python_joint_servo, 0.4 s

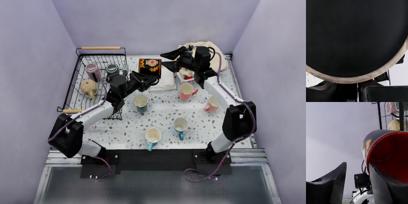R joints 17 91 73 10 -39 93, 403 -41 340, 56 82 -11, -18 -1 -98, 43. L joints -32 80 46 30 15 -88, 336 7 273, 69 -72 -8, 5 -6 100, 14. Camera -183 2 957, 49 1 -87, -1 -100 -1
right.servo_j([0.289, 1.592, 1.276, 0.180, -0.681, 1.622])
right.gripper.move(0.043)
left.servo_j([-0.550, 1.401, 0.806, 0.517, 0.264, -1.543])
left.gripper.move(0.014)

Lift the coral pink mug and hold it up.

right.servo_j([0.217, 1.538, 1.300, -0.195, -0.604, 1.479])
right.gripper.move(0.042)
left.servo_j([-0.355, 1.269, 0.886, 0.138, 0.466, -1.188])
left.gripper.move(0.000)
